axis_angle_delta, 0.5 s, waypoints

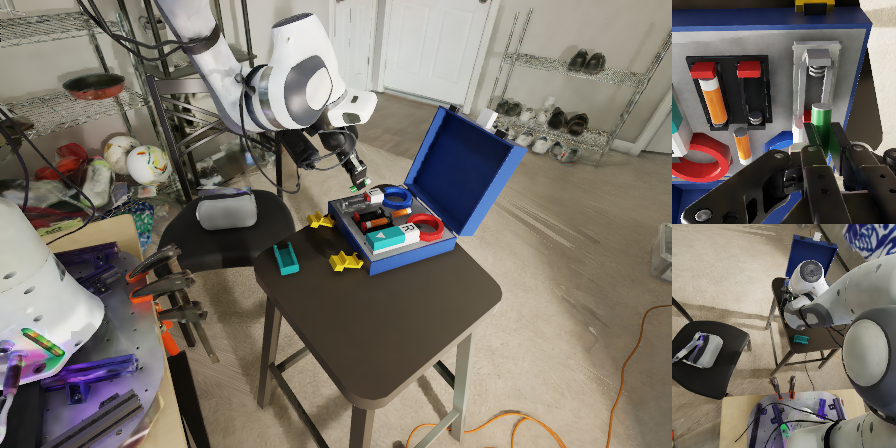R 602 18 39, 38 -7 -92, 16 99 -1, 14. Camera 223 -494 441, 41 65 -64, 86 -52 3

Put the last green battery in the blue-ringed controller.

position: -0.1 0.0 -2.1; rotation: -0.03 0.64 0.77 1.3; gripper: 0.0
